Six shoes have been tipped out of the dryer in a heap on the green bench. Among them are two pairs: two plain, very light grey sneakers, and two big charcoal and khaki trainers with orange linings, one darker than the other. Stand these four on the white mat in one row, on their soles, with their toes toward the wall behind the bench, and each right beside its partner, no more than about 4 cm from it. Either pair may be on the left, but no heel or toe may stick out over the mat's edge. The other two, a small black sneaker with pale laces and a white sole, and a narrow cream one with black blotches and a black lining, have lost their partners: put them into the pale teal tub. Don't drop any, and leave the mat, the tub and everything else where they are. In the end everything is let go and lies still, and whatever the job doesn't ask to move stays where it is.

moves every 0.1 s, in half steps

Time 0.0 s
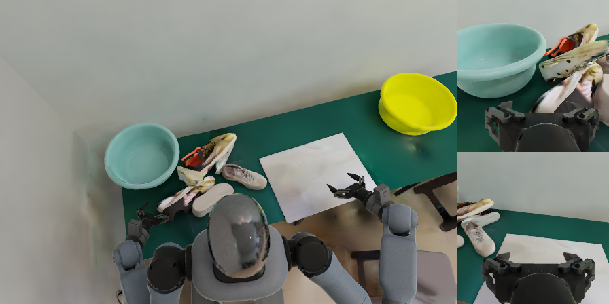C562 R608768358463559572589500546103e614738217 L414806342515558580598501481104e440771200

L499496503501504502500e487498501
L497484511500514507500e452496505
L495470519499526514500e410488514
L495456526501534521500e382480524
L497448530502538522500e369468533
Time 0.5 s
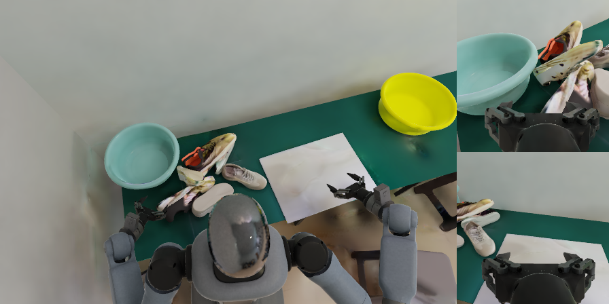C562 R608768358463559572589500546103e614738217 L414799346525560576591511461104e422768203

L500444532499540522500e368462543
L504448530499538522500e378458549
L505456525501530518500e409462542
L504474514499518510500e446474527
L500490504498506504500e478490513
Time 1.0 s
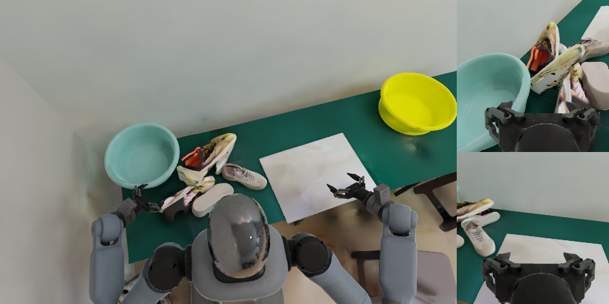C562 R608768358463559572589500546103e614738217 L415789352534565568576523439104e398759212

hold
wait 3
L501498502501502502500e498498501
L503498505502506503500e486492508
L506498510500512507500e469480518
L506500515497518511500e450468530
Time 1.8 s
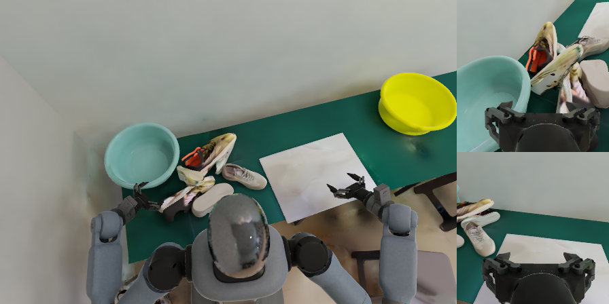C562 R608768358463559572589500546103e614738217 L416788353536567566571526435104e393756216

L511500519498524513500e438458541
L513500522498530515500e432448550
L516500523497534518500e427438562
L518500527496536521500e425428574
L522502526494538522500e428418587
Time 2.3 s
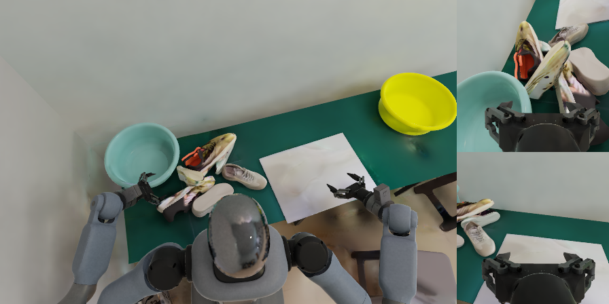C562 R608768358463559572589500546103e614738217 L421786360542574553544534417104e375741232

L525502527494542525500e434410597
L528504528494544525500e445404607
L530504527492544526500e457400616
L530506527492544526500e472398621
L531506526492546526500e486398625
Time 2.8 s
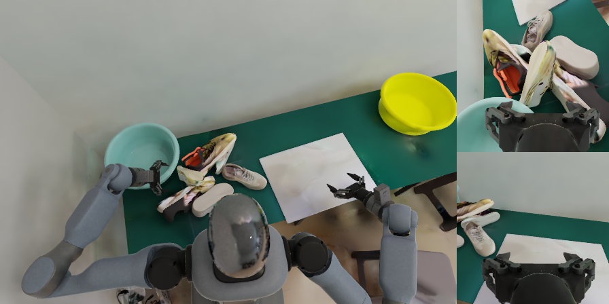C562 R608768358463559572589500546103e614738217 L430787366541586531499534406104e364716260

L535508524490544527500e501400627
L532504523493542527500e515402624
L536506521492542526500e528412618
L534508517491540524500e538420612
L532506518493536523500e547428603
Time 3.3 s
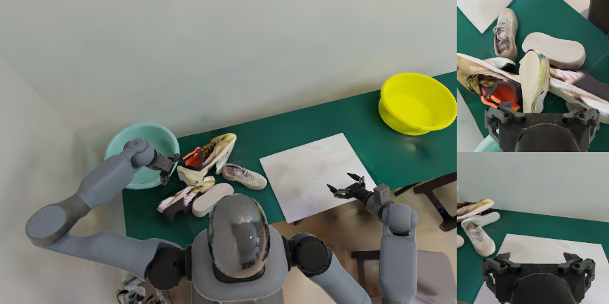C562 R608768358463559572589500546103e614738217 L440788372528595511457523413104e370693290

L529508513493532520500e550436589
L527508510492528518500e551446579
L521508508493524516500e548458565
L518506508495520512500e542468552
L514506504496514509500e531478537
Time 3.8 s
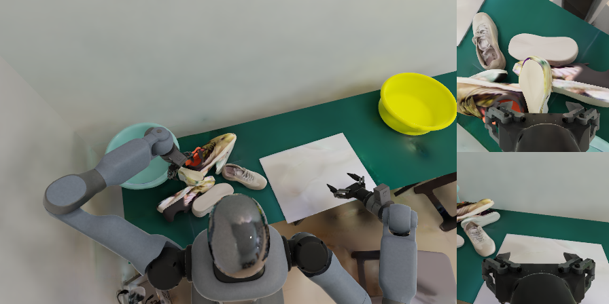C562 R608768358463559572589500546103e614738217 L446789374515599502435511424104e381681307

L508504502497508506500e519488521
L503504501e508496509
hold
hold
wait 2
L503518498503500498500
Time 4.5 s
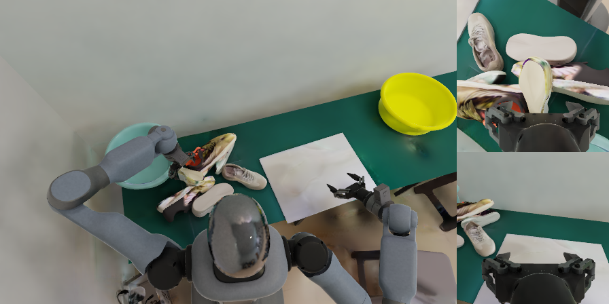C562 R608768358463559572589500546103e614738217 L447789374513599500433509426104e383680310

L508534498506502499500
L509548492
L510550494503502501500
L507550496
L508548493
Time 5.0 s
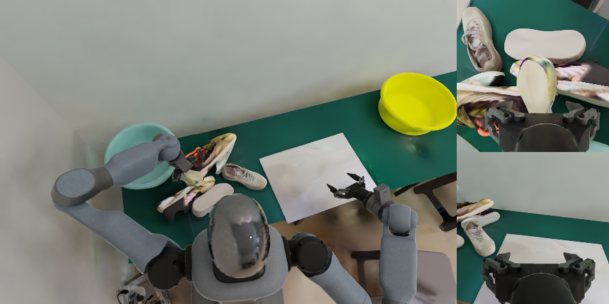C562 R608768358463559572589500546103e614738217 L449801374514599504433513427104e383684313

L507540496
L504536500
L502526503
L501520502
L501510502500500500460
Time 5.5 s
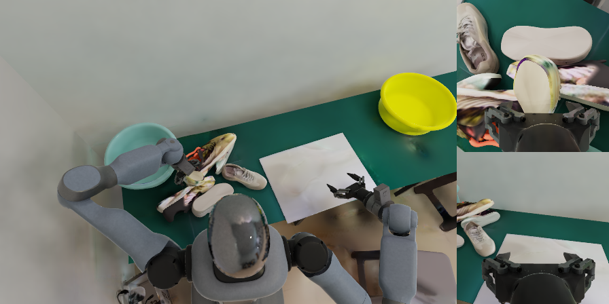C562 R608768358463559572589500546103e614738217 L450807374514599504433512427100e384686316

L498506501500500500460
L498502501500500500460
L497502499500500500460
L496502498500500500460
L496502498500500500460
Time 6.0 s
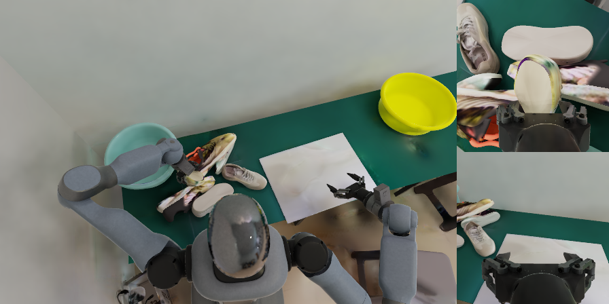C562 R608768358463559572589500546103e614738217 L450808374514599504433513427078e385686316

L508494493
L517486490
L534466482
L547448481
L545426485
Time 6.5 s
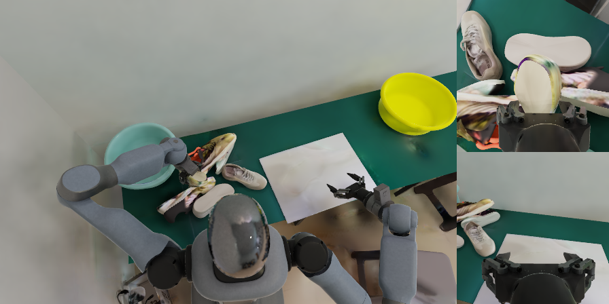C562 R608768358463559572589500546103e614738217 L455801371513599503433511426078e385683315

L535414489
L526402496
L519398500
L513396502
L514396504
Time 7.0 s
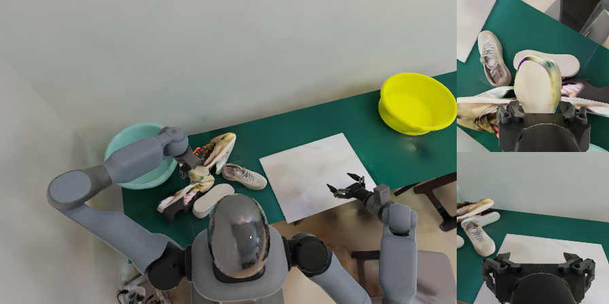C562 R608768358463559572589500546103e614738217 L459778368513599502433511427078e386674309

L510396506
L511394507
L513394506
L513394506e524448470
L510406506e528446469
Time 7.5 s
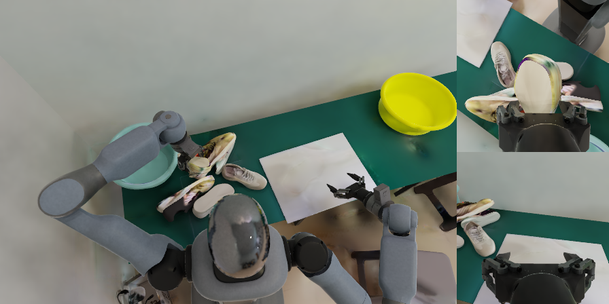C562 R608768358463559572589500546103e614738217 L462754367514599502432511427078e388666302

L504416507
L503452505
L506480506e509488495
L504494502
L504494502
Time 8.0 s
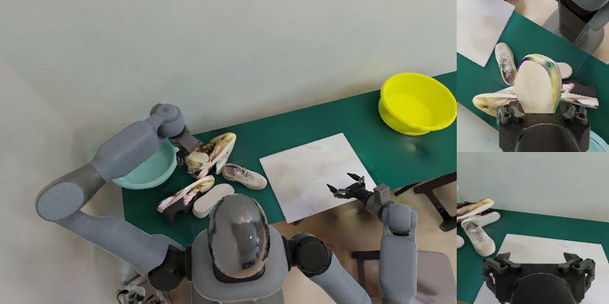C562 R608768358463559572589500546103e614738217 L462746368514599503433512427078e391661299

L504494502
L504494502
L504494502
L504496502
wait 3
L488510519499492503490e505500509
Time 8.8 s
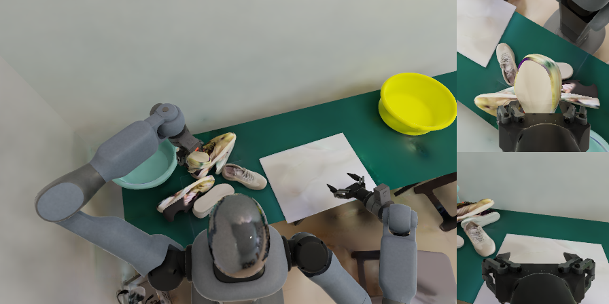C562 R608768358463559572589500546103e614738217 L462746369514599504433512427078e392661301

L452544563500472512490e514504531
L392590615502450522490e524516560
L334624644506434534490e531528579
L285638648510428545490e538538591
L259630626514434555490e542548594
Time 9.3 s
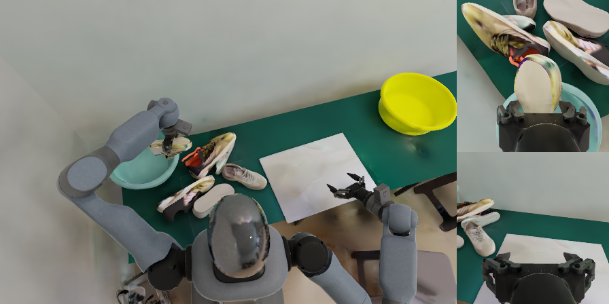C562 R608768358463559572589500546103e614738217 L425771400481598511473506404078e398666316

L259604599516444558490e539552586
L301566569514460552490e533548567
L373532540509478534490e522532541
L448512514504492514490e509512515
L486500504
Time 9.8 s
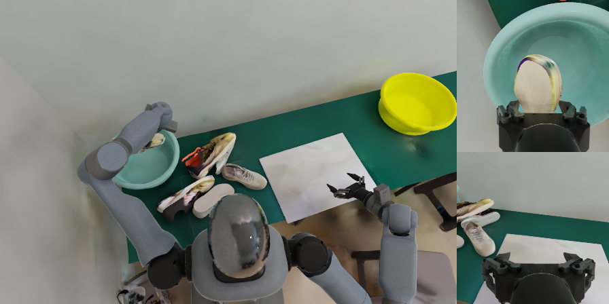C562 R608768358463559572589500546103e614738217 L391783412451586511495510401078e404676329

hold
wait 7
L500544504e500524516
L501638509e502580547
L503718498e504628565
L502694480496500500490e503616552
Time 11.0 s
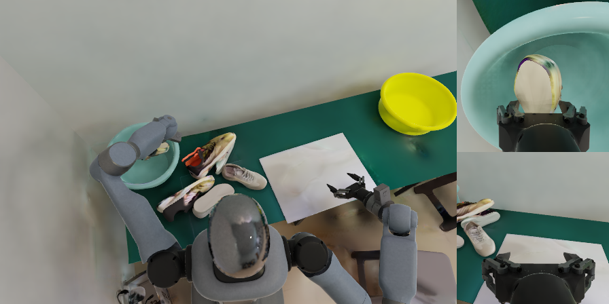C562 R608768358463559572589500546103e614738217 L391811413450586511495510401078e405688336

L501592486e502558522
L499514505
L499494510
L500498504
hold
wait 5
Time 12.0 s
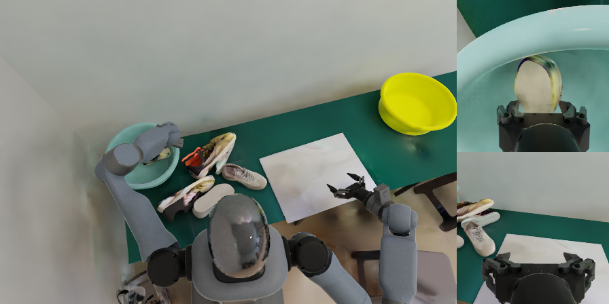C562 R608768358463559572589500546103e614738217 L391817412450586511495510401078e405695339

L500500500500500500516
L500500500500500500516
L500500500500500500514
L501502497498500501505
hold
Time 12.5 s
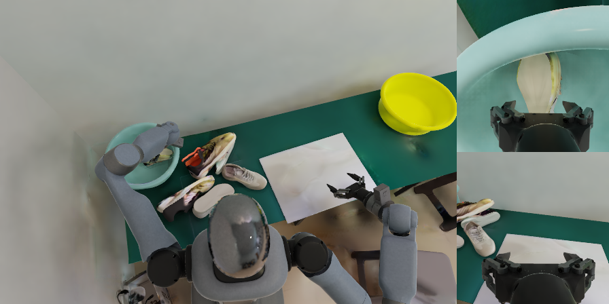C562 R608768358463559572589500546103e614738217 L391817413449585511495510401092e405694339

L500502496
L497504495
L506490494
L515474494
L526458496
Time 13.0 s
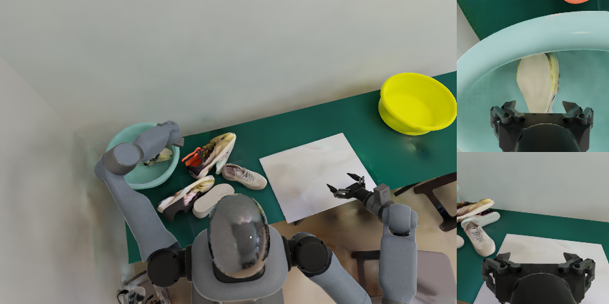C562 R608768358463559572589500546103e614738217 L392815412449585510495509401092e406693339

L532452495
L532442495e521446492
L528432497e525438487
L519416500
L514408496
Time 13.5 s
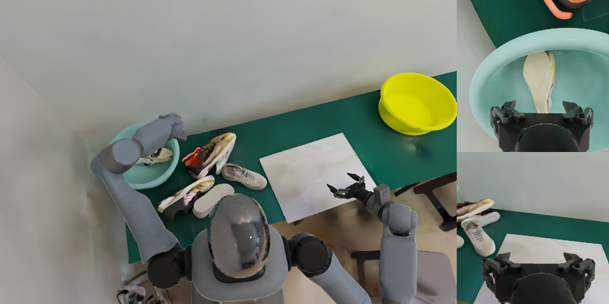C562 R608768358463559572589500546103e614738217 L398797411449585510495509401092e410680335

L512414497
L511422498
L508458498e520464486
L504486500e517480497
hold
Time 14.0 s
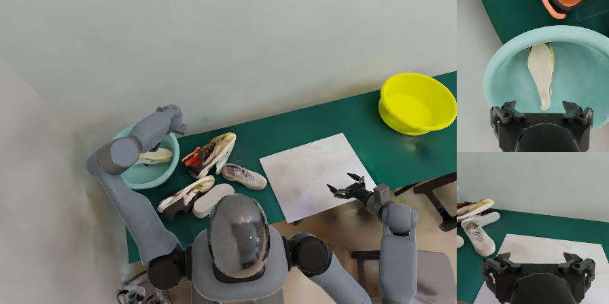C562 R608768358463559572589500546103e615738218 L400785410449585511495509401092e412671331

hold
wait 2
R497500502e504500502
R490498511501496502500e511498510
R476498521499492503500e523496523
R464498533500488504500e535494535
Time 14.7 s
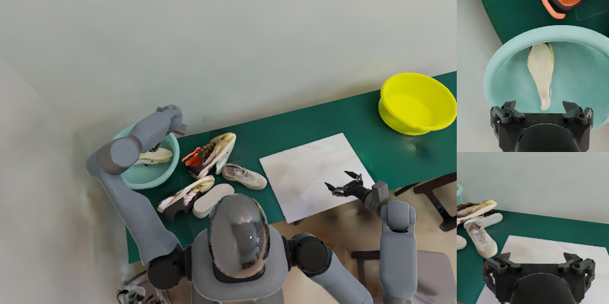C562 R605768361459558571587501549103e618737221 L400785410449585511495509401092e412671331

R452496540499486505500e542490547
R442496548499484505500e550486557
R430496551497480506500e555482570
R419500552495478508500e556478583
R412502555494476506500e556474595
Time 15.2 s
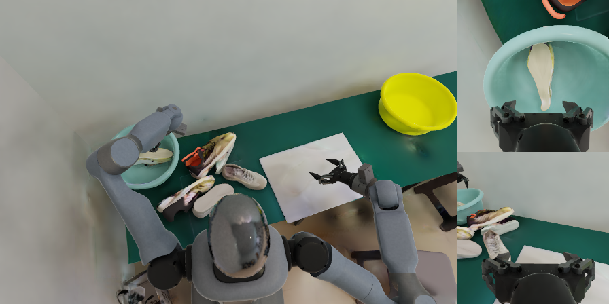C562 R587767374445557561577507563103e630732238 L400785410449585511495509401092e412671331

R401504552491474505500e554468607
R393508547490474503500e549460618
R390512542489474502500e541454624
R383518534486472499500e531450635
R382522528485472498500e520444644
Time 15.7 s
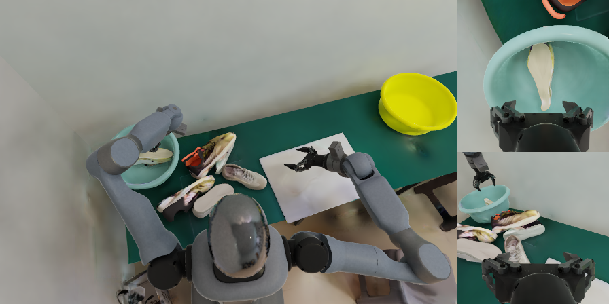C562 R558769384431560540560516579103e641721270 L400785410449585511495509401092e412671331

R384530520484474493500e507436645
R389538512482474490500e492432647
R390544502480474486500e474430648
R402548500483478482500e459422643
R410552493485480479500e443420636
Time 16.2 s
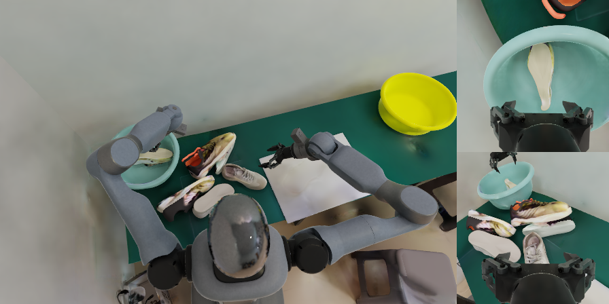C562 R529780386432572514543524587103e635703307 L400785410449585511495509401092e412671331

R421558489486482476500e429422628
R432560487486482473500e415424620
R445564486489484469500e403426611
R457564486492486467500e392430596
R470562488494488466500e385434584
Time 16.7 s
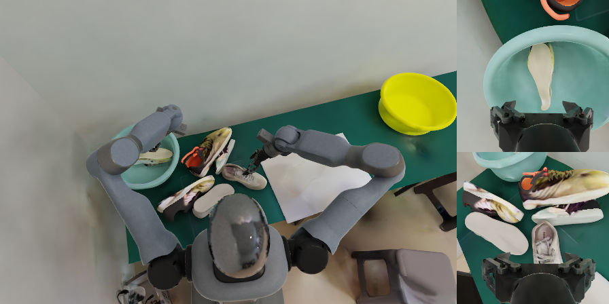C562 R513795381452588497537523590103e612685335 L400785410449585511495509401092e412671331

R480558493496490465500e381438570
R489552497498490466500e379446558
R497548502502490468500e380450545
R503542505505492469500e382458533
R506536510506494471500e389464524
